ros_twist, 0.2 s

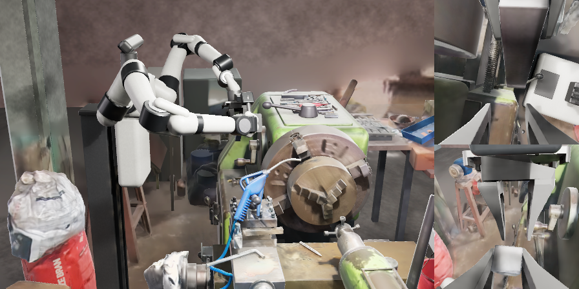R 394 4 54, -33 90 -27, 94 34 -2, 22. L 381 68 22, 15 -45 -88, -95 -31 0, 29. Camera 494 -1751 610, -10 93 -34, 99 11 0

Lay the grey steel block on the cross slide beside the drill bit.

right_twist: {linear: {x: 0.010, y: -0.058, z: -0.025}, angular: {x: -0.20, y: -0.09, z: 0.05}}
right_gripper: {position: 0.000}
left_twist: {linear: {x: 0.005, y: 0.068, z: 0.013}, angular: {x: 0.07, y: -0.07, z: -0.17}}
left_gripper: {position: 0.030}
